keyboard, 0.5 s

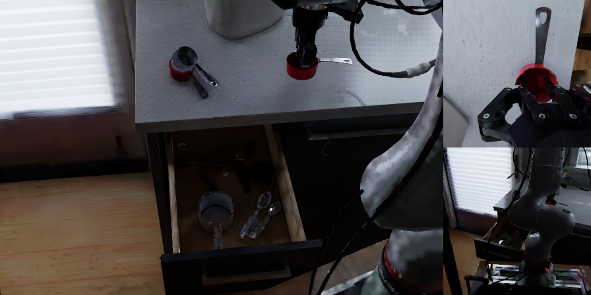R 189 776 995, -1 100 -1, 4 -1 -100, 42. Camera 829, 0 73 68, 100 0 0

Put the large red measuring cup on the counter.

> f16 s1 z11
